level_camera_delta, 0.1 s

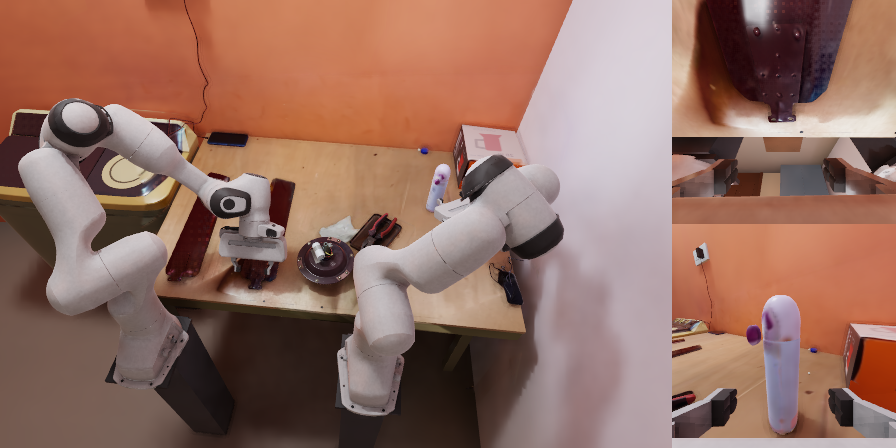R 406 1015 974, -40 26 88, 91 1 41, 78. L -239 1050 702, -7 78 -62, 100 1 -10, 76. Camera 1138, 1 76 64, 100 -1 0

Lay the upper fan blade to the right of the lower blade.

R500500500500500500501 L499490499500500500502
